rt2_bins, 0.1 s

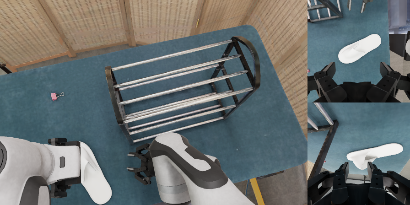R 344 79 139, 21 73 -65, -98 15 -15, 37. L 334 242 322, 3 -2 -100, -100 0 -3, 85. Camera 273 10 992, 32 -4 -95, -11 -99 0

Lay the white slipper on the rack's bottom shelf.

0 128 138 122 135 126 125 144 128 128 128 128 128 128 0
